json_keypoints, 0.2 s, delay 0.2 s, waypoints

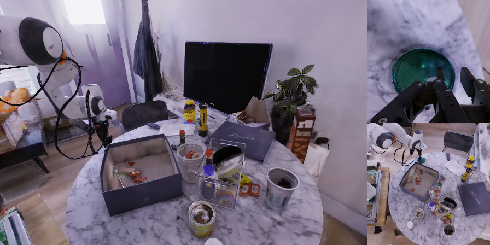R 482 452 21, -1 -1 -100, 1 100 -1, 29. Camera 140 -434 571, 67 59 -45, 65 -76 -4
{"arm": {"points": [483.6, 453.0, 141.4, 482.2, 427.5, 21.5, 482.6, 476.8, 21.2]}}

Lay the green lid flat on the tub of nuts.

{"arm": {"points": [491.8, 457.4, 130.7, 491.1, 432.5, 10.8, 491.5, 481.9, 10.7]}}
